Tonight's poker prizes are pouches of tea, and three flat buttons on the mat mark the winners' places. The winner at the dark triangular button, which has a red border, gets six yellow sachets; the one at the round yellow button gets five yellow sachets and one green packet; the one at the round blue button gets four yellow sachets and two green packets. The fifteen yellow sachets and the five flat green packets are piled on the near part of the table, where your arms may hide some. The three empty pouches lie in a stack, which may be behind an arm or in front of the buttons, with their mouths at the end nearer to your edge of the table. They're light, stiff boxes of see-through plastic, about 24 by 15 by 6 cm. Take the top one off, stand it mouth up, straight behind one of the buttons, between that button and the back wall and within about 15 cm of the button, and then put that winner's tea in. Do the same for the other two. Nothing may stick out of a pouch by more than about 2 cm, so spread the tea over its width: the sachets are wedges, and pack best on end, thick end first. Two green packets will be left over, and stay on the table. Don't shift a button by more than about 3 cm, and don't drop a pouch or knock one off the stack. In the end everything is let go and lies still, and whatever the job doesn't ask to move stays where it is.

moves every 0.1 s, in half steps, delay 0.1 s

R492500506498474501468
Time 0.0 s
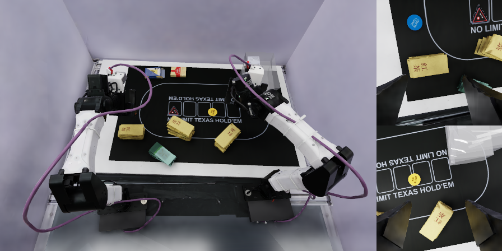C561 R556669381515562577598498482087 L438677368517576563599488488087

R485500510498448501468
R494498515509422495476
R504482520523404494500
R511466522543394486500
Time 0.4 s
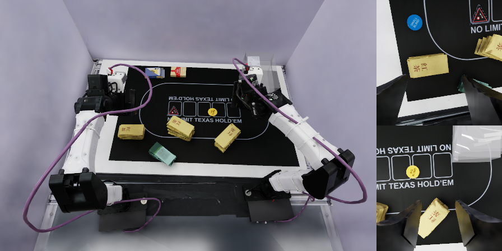C561 R559675381499567575600496505055 L438677368517576563599488488087

R511454530559390480500
R510454531575392469500
R510456528588394461500
R510454525598400453500
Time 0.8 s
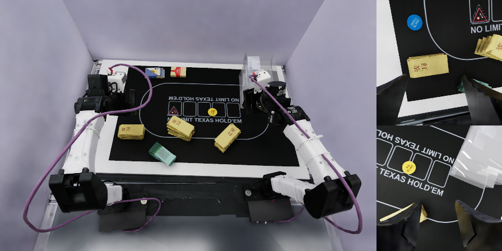C561 R567677380471553579588483544055 L438677368517576563599488488087

R512444524609406446500
R511436522617414440500
R511434520620420435500
R511434514623428429500
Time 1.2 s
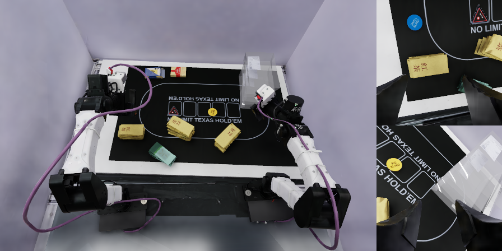C561 R574680380451530582563447557055 L438677368517576563599488488087

R512434508624434427500
R512444505621442423500
R513454503617448422500
R514466507608456427500
